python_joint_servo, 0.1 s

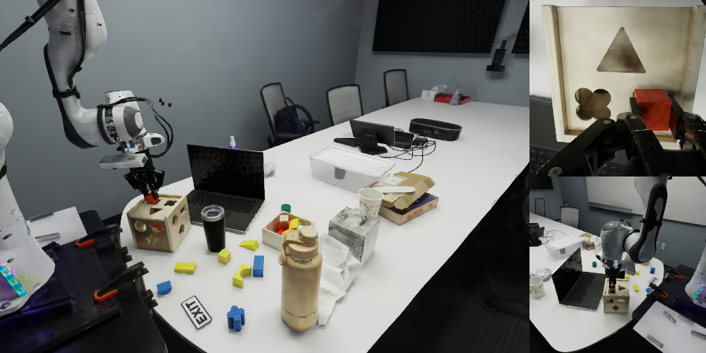R joints 33 22 -2 -147 -32 168 21, 357 234 159, 6 -8 -99, -64 76 -10, 29. Camera 118 -656 629, 58 69 -44, 76 -64 -2
arm.servo_j([0.574, 0.381, -0.039, -2.570, -0.551, 2.933, 0.358])
arm.gripper.move(0.029)

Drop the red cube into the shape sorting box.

arm.servo_j([0.576, 0.418, -0.040, -2.538, -0.552, 2.939, 0.361])
arm.gripper.move(0.000)
